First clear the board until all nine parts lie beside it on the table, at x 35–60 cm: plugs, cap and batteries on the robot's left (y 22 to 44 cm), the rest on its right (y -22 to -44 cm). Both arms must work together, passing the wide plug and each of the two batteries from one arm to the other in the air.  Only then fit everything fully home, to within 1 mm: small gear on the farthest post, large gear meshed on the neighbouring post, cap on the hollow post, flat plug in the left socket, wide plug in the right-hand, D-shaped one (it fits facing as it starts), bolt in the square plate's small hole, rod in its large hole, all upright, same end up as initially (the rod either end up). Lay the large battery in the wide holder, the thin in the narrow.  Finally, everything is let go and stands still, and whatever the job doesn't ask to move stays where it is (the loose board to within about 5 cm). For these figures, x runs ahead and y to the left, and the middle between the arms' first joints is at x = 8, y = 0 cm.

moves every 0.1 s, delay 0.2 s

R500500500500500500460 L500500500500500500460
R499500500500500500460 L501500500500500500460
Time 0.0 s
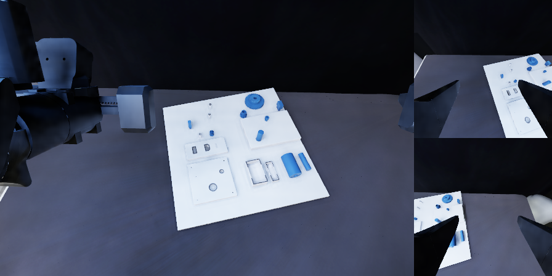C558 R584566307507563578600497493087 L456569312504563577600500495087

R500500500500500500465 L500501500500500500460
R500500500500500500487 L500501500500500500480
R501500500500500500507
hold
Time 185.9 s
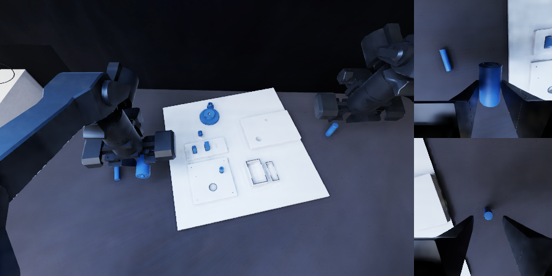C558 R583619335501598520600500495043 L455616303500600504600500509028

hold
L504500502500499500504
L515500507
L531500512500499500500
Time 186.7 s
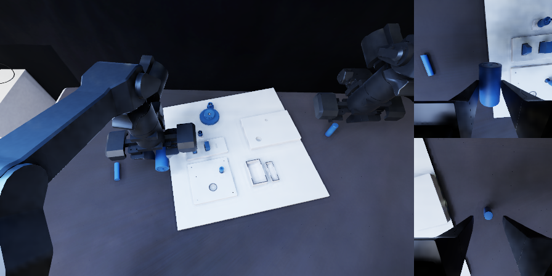C558 R583619335501598520600500495043 L469616308500600504599500511029

L583508499499496499504
L582509491500497499500
L575510484500497500500
L564509481500497500500
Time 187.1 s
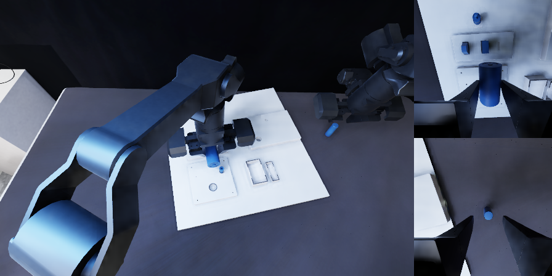C558 R583619335501598520600500495043 L501619310500600503599500516028

L548507483499498500490
L529505490
L511502496
L501501500500499500504
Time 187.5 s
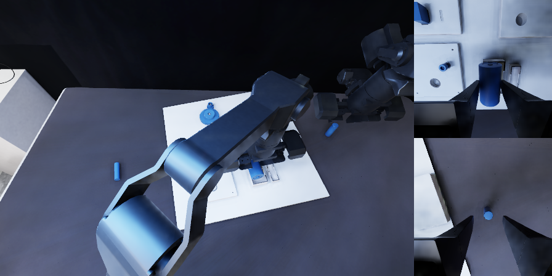C558 R583619335501598520600500495043 L524622303499600502598500519028

hold
hold
hold
L501500500500500500490
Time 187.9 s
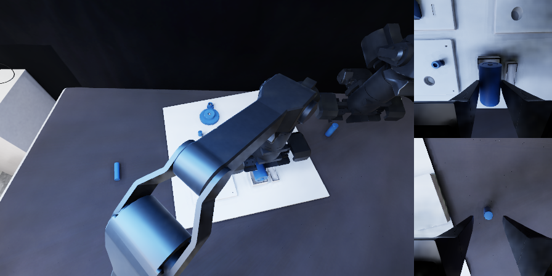C558 R583619335501598520600500495043 L525623302499600502598501519029

hold
R500501500500500500493
R501504500500500500493 L499502500501500500504
R501505501 L499503500
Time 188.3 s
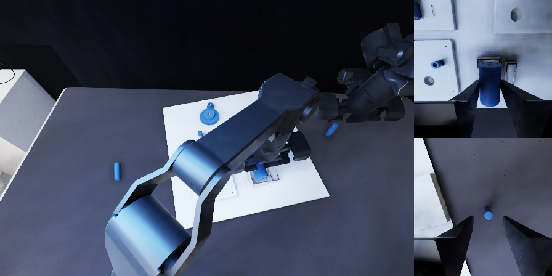C558 R583619335501598520600500495040 L526623303499600502598500520028

R500505501 L500503501
R500504500 L501500500502500500490
R500503500 L501500501
R500503500 L501502500
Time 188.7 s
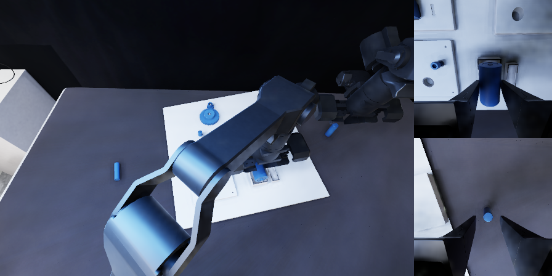C558 R583621335501598520600500495035 L525624303499600504598500520029

R499504500 L501501500500500499504
R499505500
R500505500 L500502499
R500504501 L501501500
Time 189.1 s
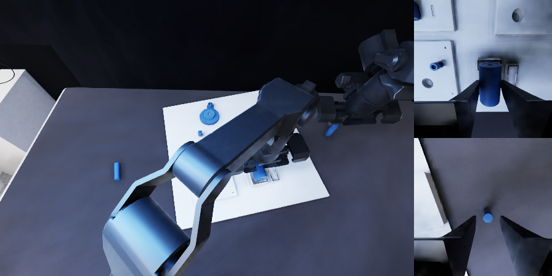C558 R583622335501598520600500495035 L525624303499600504598500520028

R500504500 L501501500500500500490
R500503500
R500504500 L501501500501501500504
R500505500 L501502500
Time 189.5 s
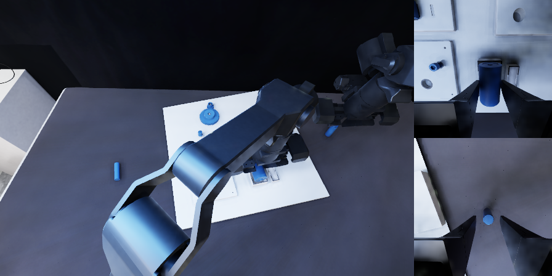C558 R583624335501598520600500495035 L525625303499600504598500520028

R500504500 L500502500
R500505500 L500501500500500500490
R500503500
R500503500 L501501500
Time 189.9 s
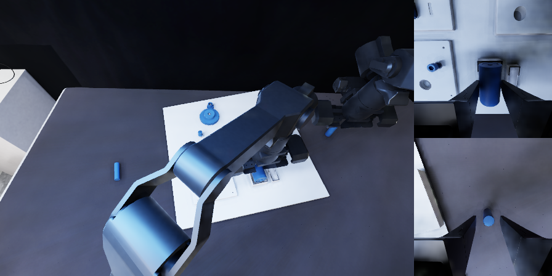C558 R583626334501598520600500495035 L525626303499600504598500520029

R501504500 L501502500500500500504
R501505501 L500504500
R500505500 L500503500
R499504500 L500503500
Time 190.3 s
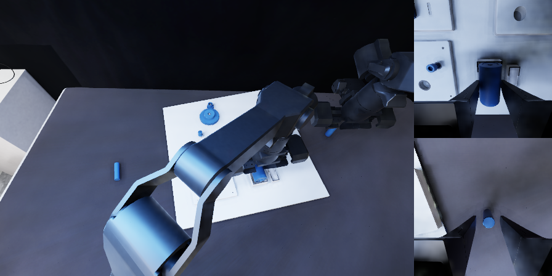C558 R583627335501598520600500495035 L525626303499600505598500520028

R500503500 L500502500500500500490
R500503500
R500504500 L501502499
R500505500 L501502500500500500504
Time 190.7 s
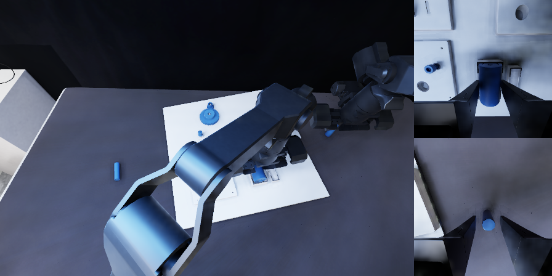C558 R584629334501598520600500495035 L525627303499600504598500520029

R499505501 L501502500
R500505500
R500503500 L501501500500501500490
L501501500
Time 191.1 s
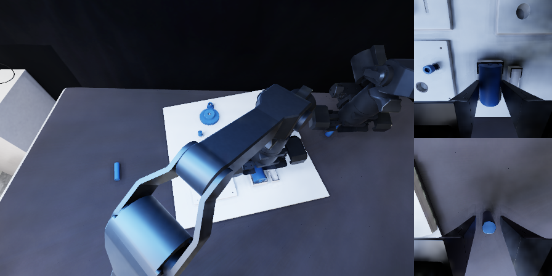C558 R584631334501598520600500495035 L525628303499600504598500520029

L500502499
L500502499500500500504
hold
hold
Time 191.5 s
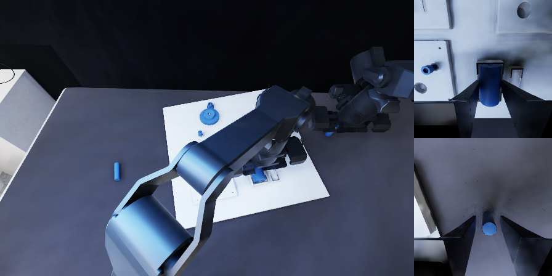C558 R584631334501598519600500495035 L525628303499600504598500520028

L500500501501500500490
R500499501501500500474 L500500501501500500515
R500500500501500500474 L500500500500500500515
R500501499500500500487 L500500500500500500512
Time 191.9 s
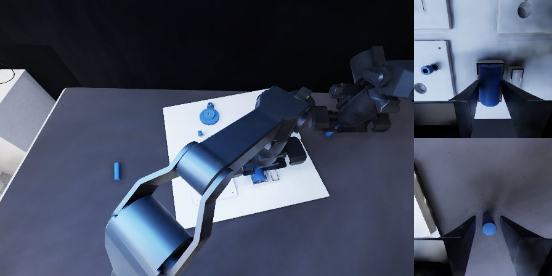C558 R584631335501598520600500495028 L525629303499600504598500520030

hold
hold
hold
R500500500500500500505
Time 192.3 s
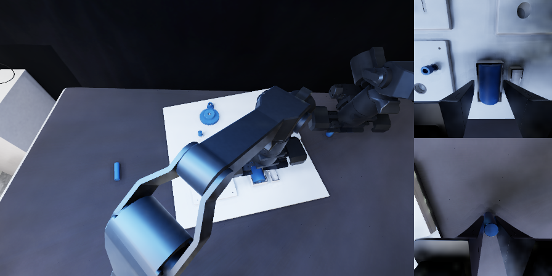C558 R583631334501598520600500495012 L525629303499600505598500520042

R500491500 L499495500
R500482500 L500488499
R500473499497506501500 L500483500
R500468498494511501500 L500481500
R500466498493513501500 L500481499
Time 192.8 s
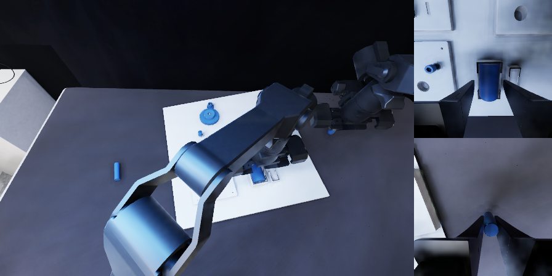C558 R584627335501598520600500494012 L525626303499600505598500520042

R500466498493513501500 L500481500
R499480499496507501500 L500488501
R500493499498503501500 L500496500
hold
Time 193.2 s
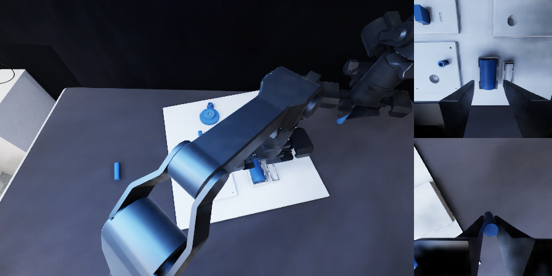C558 R584614334502599510597500478012 L525619303499600505598500520042

hold
hold
hold
L496500504
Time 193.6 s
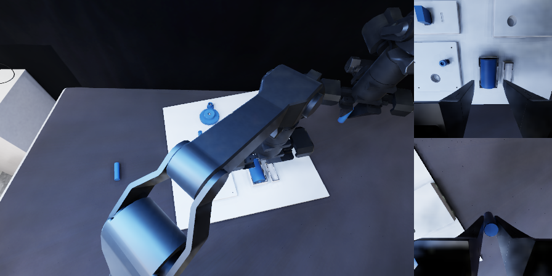C558 R584613334502600509597500476012 L525618303499600505598500520042

L482500512
L463502522
L444504529
L429505530501499500500
L416505528
L406507521501499501500
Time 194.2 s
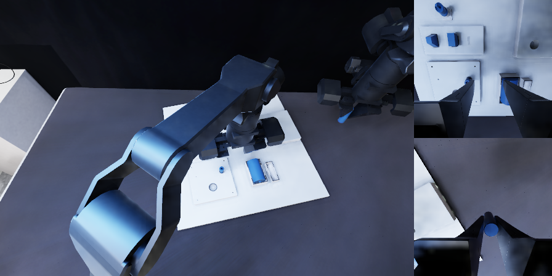C558 R584613334502600509597500476012 L508619312499600505598500521042

L402508511502499501500
L402509499
L407510490501499502500
L416510482
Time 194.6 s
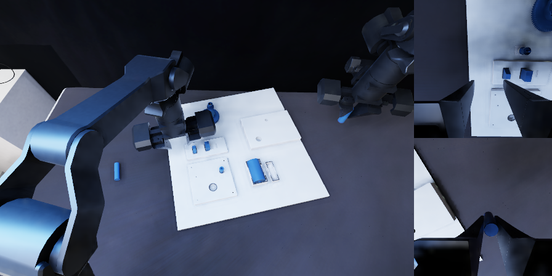C558 R584613334502600509597500476012 L471622318499600506597499523042

L429509477501500502500
L443508477
L460507480501500501500
L477504488
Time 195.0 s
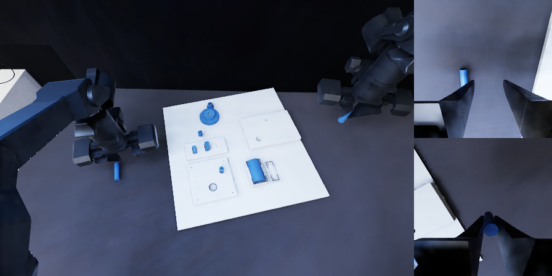C558 R584613334502600509597500476012 L437625309498600508597500523042

L491501494
hold
hold
hold
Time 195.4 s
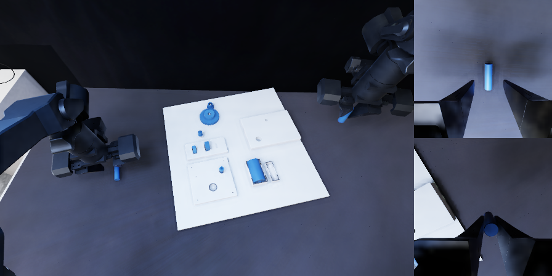C558 R584613334502600509597500476012 L431626306497600508597500524042

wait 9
R494500500500498499500
R475502499500493500500
R448504496500487500500
R425504492500482500500
R409505484500477500500
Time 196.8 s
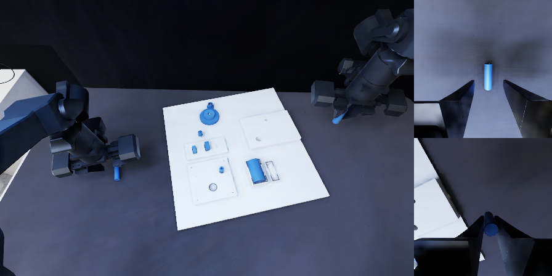C558 R574614334502600509599500485012 L431626306498600508597500524042

R400505473500475500500
R397507461500473500500
R401507451500473500500
R409507444500473500500
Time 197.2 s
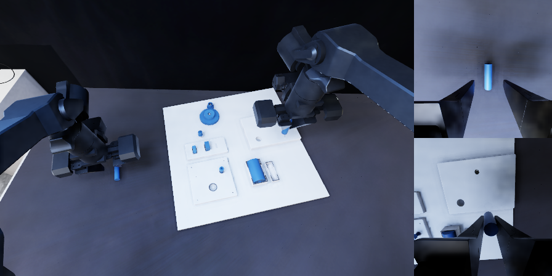C558 R540616326499600509599500515012 L431626306498600508597500524042

R423507441499475500500
R439505446499479500500
R456504456500484500500
R475502473500491500500
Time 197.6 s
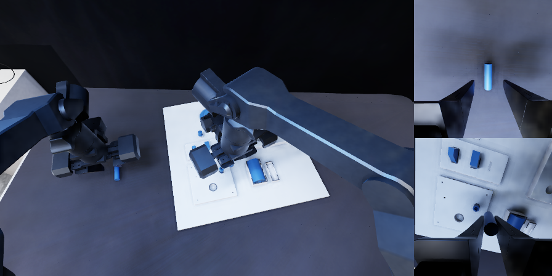C558 R506619304496600507587500548012 L431626306498600508597500524042

R492501489500497500500
hold
hold
hold
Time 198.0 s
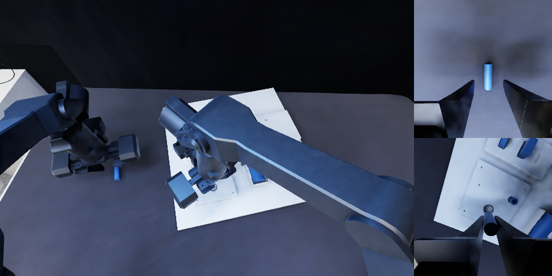C558 R497620294496600506581500558012 L431626306498600508597500524042

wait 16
R500502501 L500501501500500500491
R499503500 L501500500500500500491
R500504499 L500500500
R500505500 L500501500500500500505
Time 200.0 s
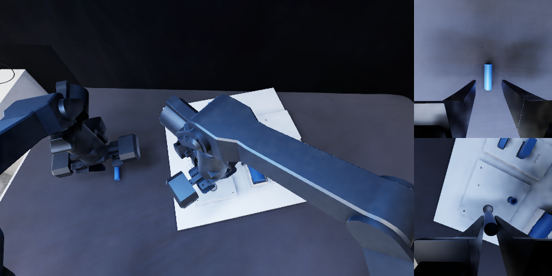C558 R497620294495600507581500558012 L431626306498600509597500524029

R500506500
R500505500 L501502500
R501506500
R500505500
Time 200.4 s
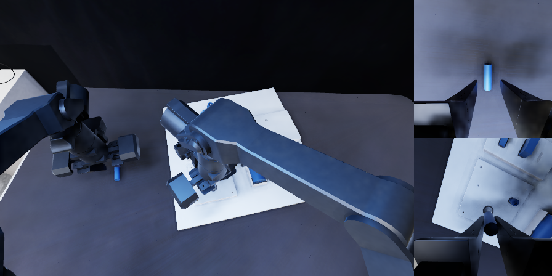C558 R497622294495600507581500558012 L431626306498600509597500524034

R500505500
R500505500
R500506500 L500501500
R500506500
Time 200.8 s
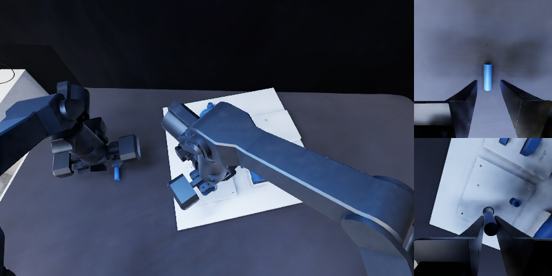C558 R497624294495600507581500558012 L431627306498600509597500524034

R500505500 L499501500
R500505500 L499501500
R501504499 L500501501
R501503500 L500502501
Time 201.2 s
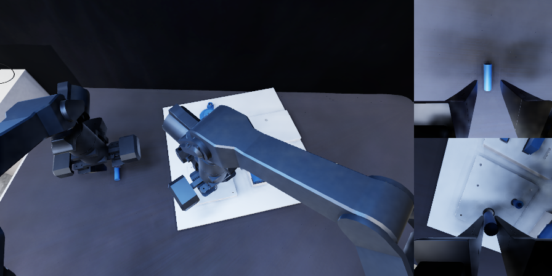C558 R497626294495600507581500558012 L431627306498600509597500524034

R500503500 L500504500
R499502500 L501503500
R500503500 L500504499
R499502501 L500504500
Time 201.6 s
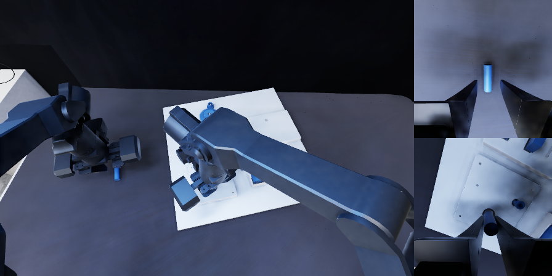C558 R497627294495600507581500558012 L431628306498600509597500524034

L500504500
R500502500501500500500 L500503501
L500503500500501500500
L500503499
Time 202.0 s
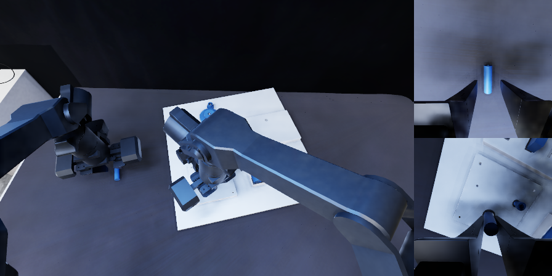C558 R497627294495600507581500558012 L431629306498600509597500523034

R499500500502500502500 L500503500
R500500500505500504500 L499504501
R500501501504500503500 L500504500
R500502499504500503500 L500503500
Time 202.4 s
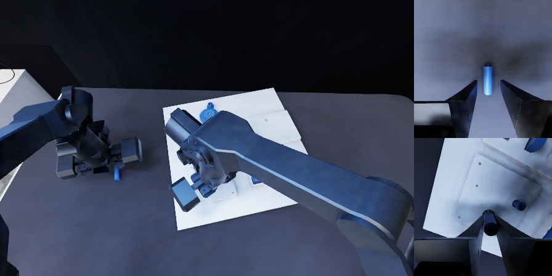C558 R497628294494599509581500558012 L431630306498600509597500523034

R500501499505500504500 L500504501
R500501499504499503500 L500504500
R500502500 L500503500
R500503500 L500504500
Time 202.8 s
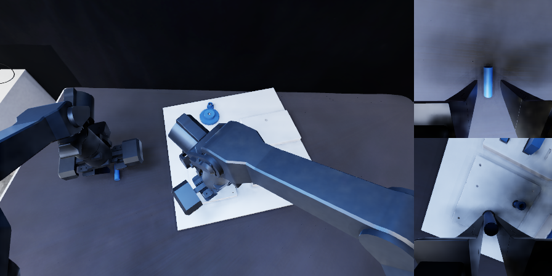C558 R497628294490598515581500558012 L431632306498600509597500523034

R500503500 L500504500
R499503499
R500503500
R500503499
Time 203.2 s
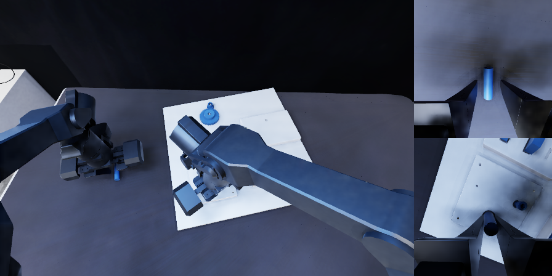C558 R497629294489598515581500559012 L431633306498600509597500523034

R500502500
hold
hold
hold
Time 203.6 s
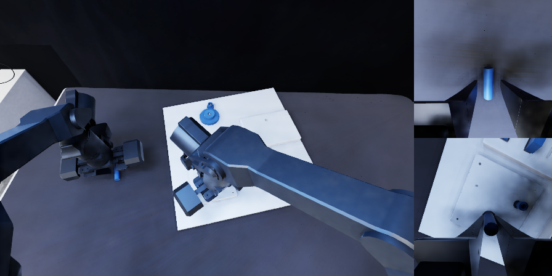C558 R497629294489598515581500559012 L431633306498600509597500523034

hold
hold
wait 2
R500500500500501500518 L500500500500500500474
R500500500500500500518 L501500500500500500474
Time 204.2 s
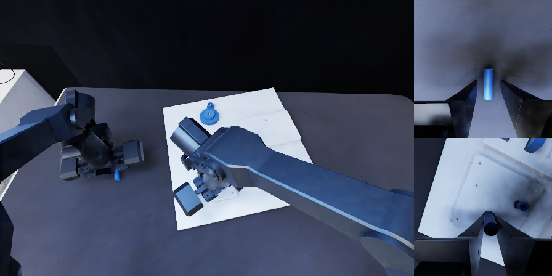C558 R497630294489598516581500559012 L431633306498600509597500523034

R499500500500500500511 L500500500500500500487
hold
hold
hold
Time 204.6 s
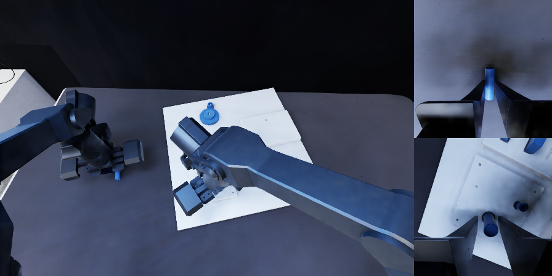C558 R497629294489598516581500559029 L431633306498600509597500523011

hold
R500487499 L500492500
R500474499 L500486499
R500468499 L500481499
R501468499 L501481500
R511470501504495503500 L510478500501492500500
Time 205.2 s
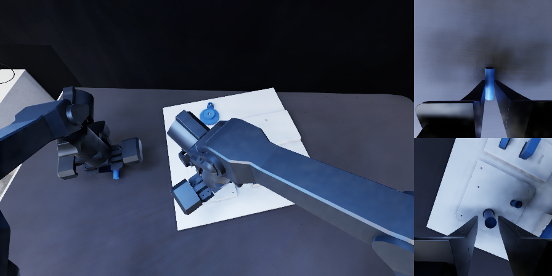C558 R497622294489598516581500559029 L431629306498600508597500523011

R522472501507490505500 L521475499501484499500
R528474502509487506500 L527474498500480499500
R527473501508487507500 L526473498500480499500
R516484500505492504500 L515484499500488500500
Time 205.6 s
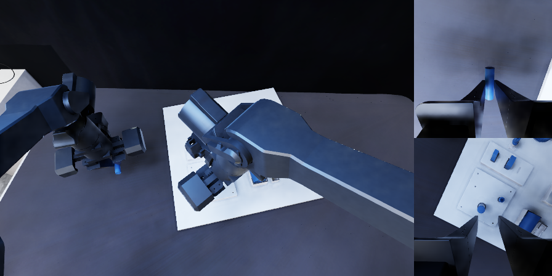C558 R502611295483596520576500565029 L437621306497600508593500536011

R505495500502498501500 L505494500500496500500
hold
hold
hold
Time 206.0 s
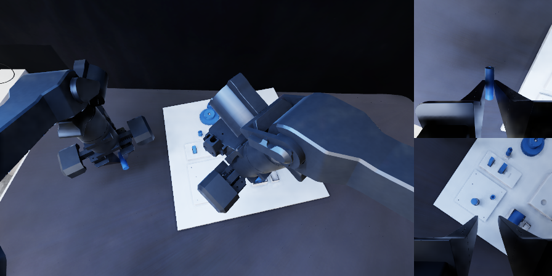C558 R507605295476594524570500572029 L442615306496600508587500549011

hold
R505501503500501500500
R521501510499506500500
R542500519499514500500
R562500524500520500500
